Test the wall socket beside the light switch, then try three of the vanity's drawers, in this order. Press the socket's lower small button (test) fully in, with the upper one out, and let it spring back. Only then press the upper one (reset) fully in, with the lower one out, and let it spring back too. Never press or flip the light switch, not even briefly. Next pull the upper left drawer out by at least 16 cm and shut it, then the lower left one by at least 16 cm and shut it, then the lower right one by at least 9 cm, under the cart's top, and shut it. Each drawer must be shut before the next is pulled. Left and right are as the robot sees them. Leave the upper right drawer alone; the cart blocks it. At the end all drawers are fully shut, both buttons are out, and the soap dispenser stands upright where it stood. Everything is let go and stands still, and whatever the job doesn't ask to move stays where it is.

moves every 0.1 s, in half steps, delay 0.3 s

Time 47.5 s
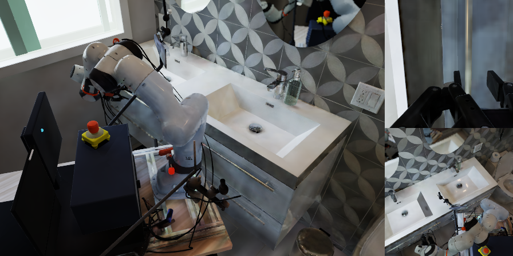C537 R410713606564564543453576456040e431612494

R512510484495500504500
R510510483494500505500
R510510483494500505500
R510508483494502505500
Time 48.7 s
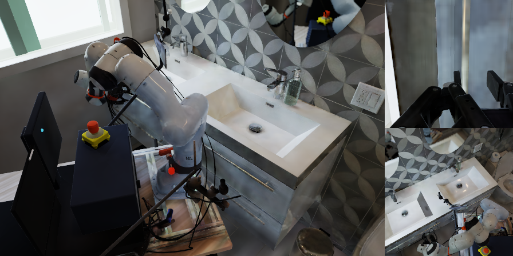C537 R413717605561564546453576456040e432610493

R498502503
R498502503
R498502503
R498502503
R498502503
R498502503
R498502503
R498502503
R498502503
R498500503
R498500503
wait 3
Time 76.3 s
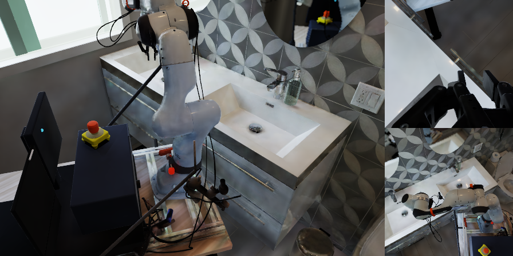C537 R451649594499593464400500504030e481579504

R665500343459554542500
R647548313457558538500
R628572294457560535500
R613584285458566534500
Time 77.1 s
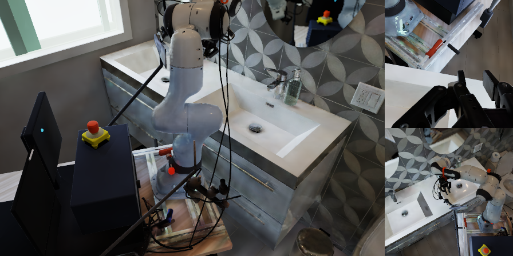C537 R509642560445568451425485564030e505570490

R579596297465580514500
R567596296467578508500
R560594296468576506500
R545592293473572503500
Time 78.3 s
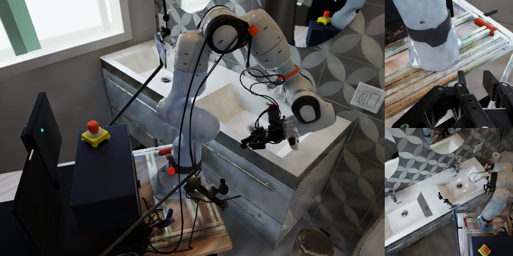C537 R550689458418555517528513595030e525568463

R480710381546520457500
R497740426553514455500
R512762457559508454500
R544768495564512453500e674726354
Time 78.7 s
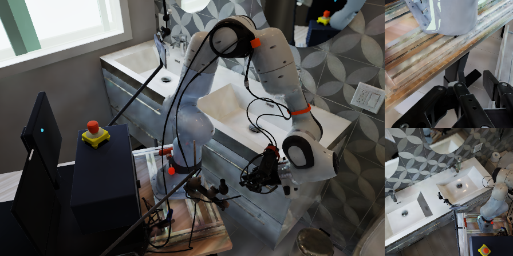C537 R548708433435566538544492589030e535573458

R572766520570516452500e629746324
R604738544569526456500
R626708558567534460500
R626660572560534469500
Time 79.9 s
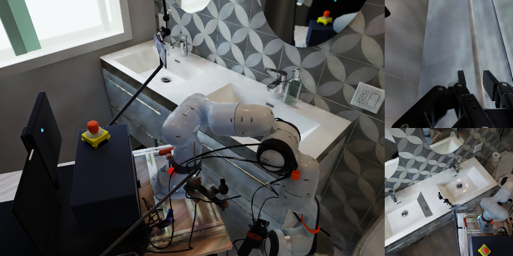C537 R570785443485542589544422545030e568643419

R512482511506506499500
R510486507
R505488504
R502490501
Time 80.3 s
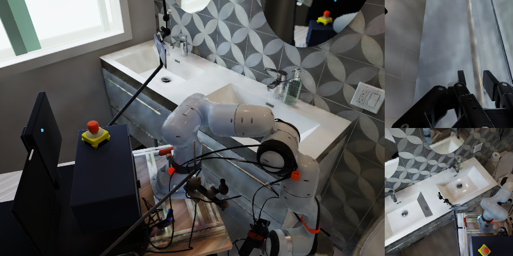C537 R572785444486541590544421543030e569644419

R500492500
R498494499
R498494499
R498496499
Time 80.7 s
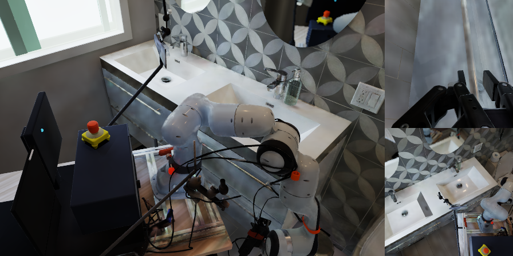C537 R572784444487540591544420541030e569644419

R499496502
R496498502
R496498502
R496498502
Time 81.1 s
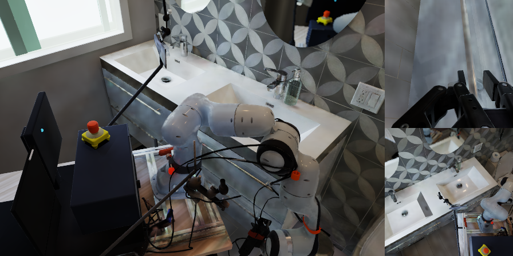C537 R573783444488540591544420541030e568643419

hold
hold
hold
hold
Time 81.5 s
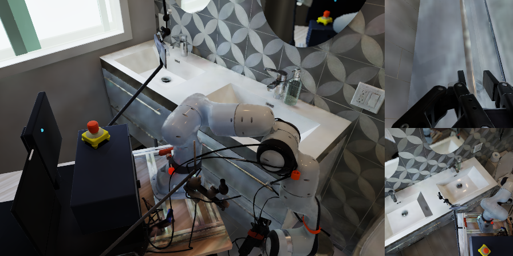C537 R572783444488540591544420541030e569643419

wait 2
R497510520
R494518538
R493524554
R492532561
R493534557
R495534548
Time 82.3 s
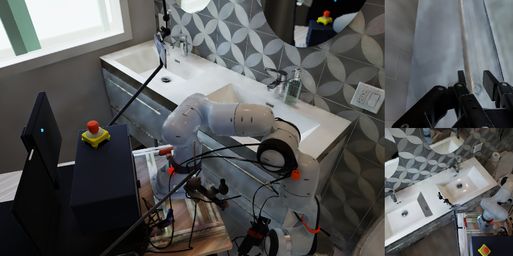C537 R572783447488539591544420540030e569643420

R494534538
R496532529
R495532524
R497530520
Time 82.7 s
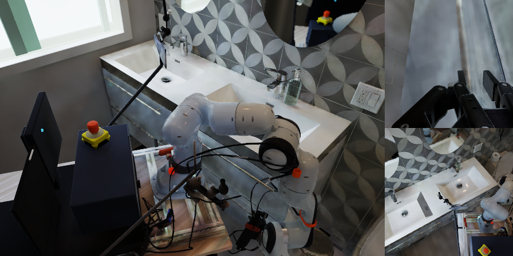C537 R571784455487539591544420540030e570643422

R497528515
R499526512
R500524507
R501524506
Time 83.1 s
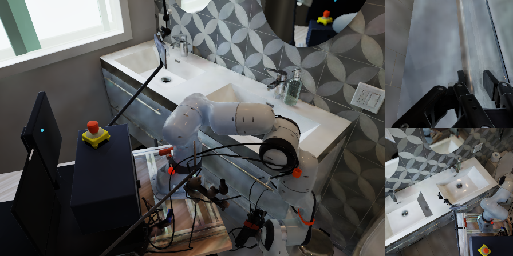C537 R571786458487539591544420540030e571644423

R501524506497498498470
R501520506498498499470
R502516504498498499474
R503510500500500500483
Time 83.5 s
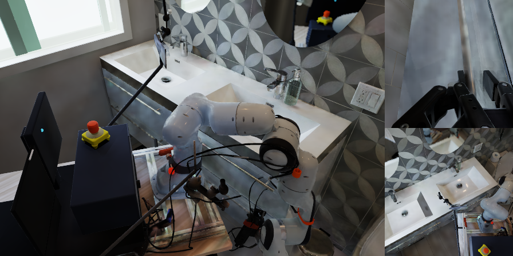C537 R570786458487539591544420541028e571644423

R504508501500500500487
R504508501500500500487
R504508501500500500487
R504508501
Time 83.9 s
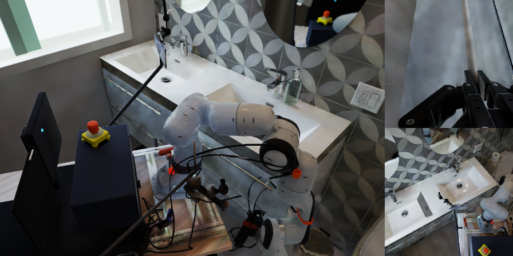C537 R570788458487540591544420542013e571645423

R504508501
R504508501
R504508501
R504508501
R504508501
R504508501
R504508501
R504508501
R504508501
R504508501
R504508501
R492508487
R477508473
R451508449
R425508423
R400508400
R383508385
R387508387
R397508397
R434508432
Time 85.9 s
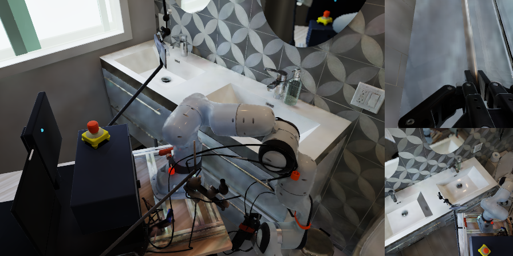C537 R564788453488540591544420541013e570645421

R467508464
R491508486e491508486
R501508496e494506491
R501508496
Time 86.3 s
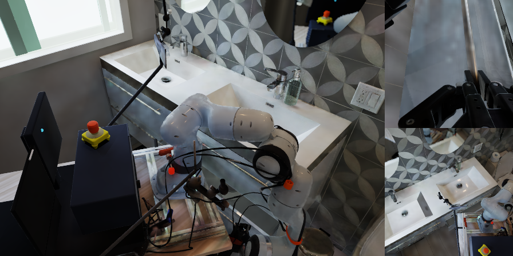C537 R550788440489540591544420541013e566647414

R501508496
R501508496
R501508496
R501508496
R501508496
R501508496
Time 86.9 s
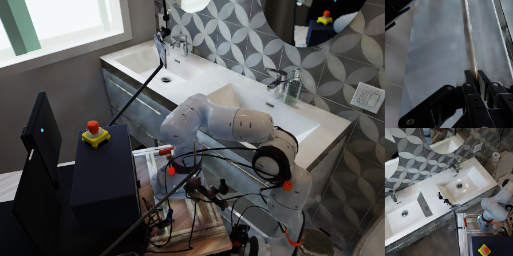C537 R550788440488540591543420541013e566647414

R501508496
R514508508
R531508522
R551508545
R571508562
R568508560
R570508561
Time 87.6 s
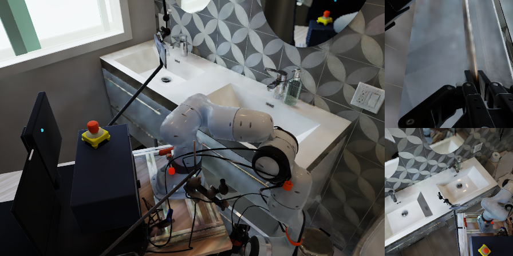C537 R552788441488539591543419541013e566647414

R563508556
R556508549
R548508540
R541508535
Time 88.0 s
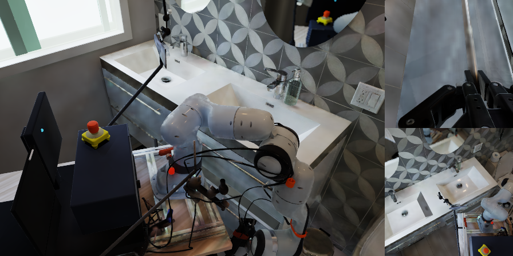C537 R561788450487539591542419540013e568646417

R536508529495502504490
R533508526495502504490
R529508521495502504490
R527508520495502504490
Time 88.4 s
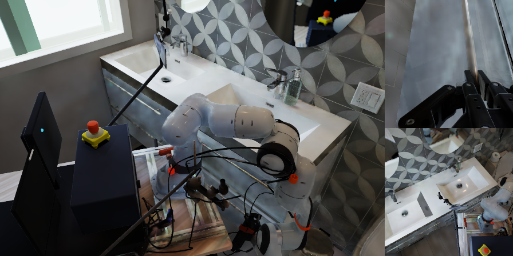C537 R566788455487538591542419540013e569646420

R529508521495502504490
R531508522495502504490
R524508518495502504490
R524508518495502504490
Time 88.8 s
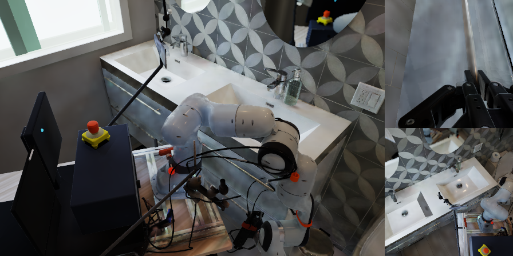C537 R569788458487538591542419540013e570645421

R526508519495502504490
R529508521495502504490e502500504
R500500500500500500490
hold
R500498500
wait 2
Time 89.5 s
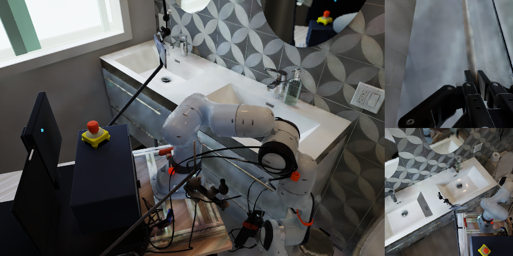C537 R570788459486539591542419541013e570645422

Re502498504
Re502498504
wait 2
R503498502
R502498501500500500517
R502498501500500500517
R502494494500500500516
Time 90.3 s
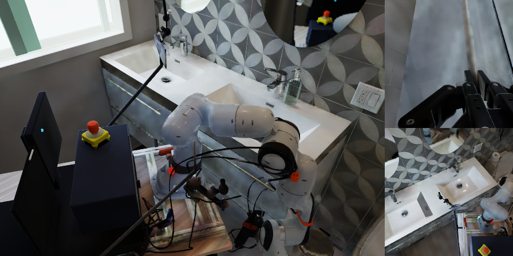C537 R570788459486538591542419540013e570645422

R502488487500500500508
R507480470
R509470454
R508458429502500501540
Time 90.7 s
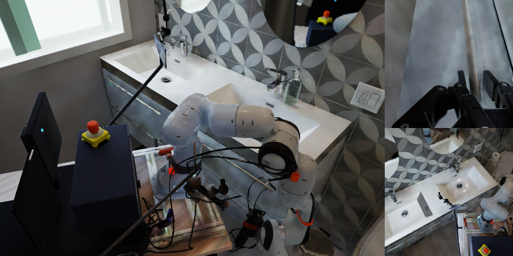C537 R570788459486539591542419541030e570645422

R506444410503500502540
R501436394505500504540
R495432388505502504540
R491436397506502505536
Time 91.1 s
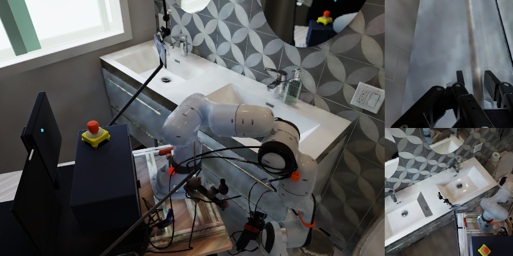C537 R571787452486541590541419543042e569644420

R489440410506502505527
R491452441508502506518
R494462468507502508510
R494468488507500508500
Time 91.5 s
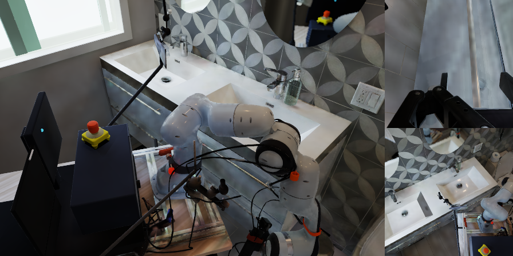C537 R571782436487541590539419543078e567642416

R494472495505498506500
R495472496505498506500
R495472496505498506500
R496476495505500506500
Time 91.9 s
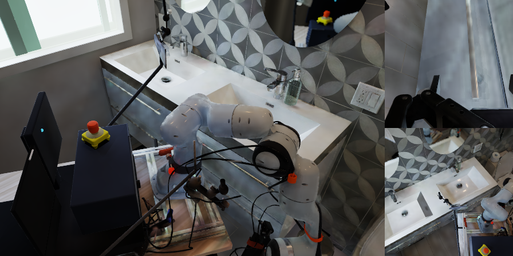C537 R571780433488541590540418542088e566642414

R498482493
R499488494
R500494497
hold
